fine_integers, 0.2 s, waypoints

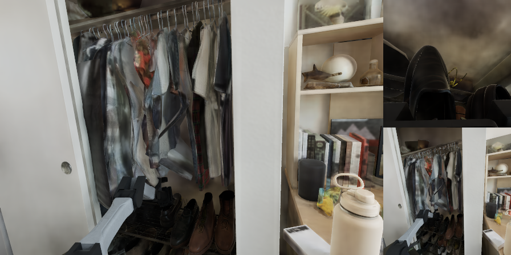R 615 296 -157, 84 16 -52, 35 -89 30, 35. Camera -111 -440 492, 79 59 -18, 59 -80 -6
61480,29574,-15745,25638,7173,14942,3454

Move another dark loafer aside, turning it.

61386,28516,-17514,25700,7421,14651,3482
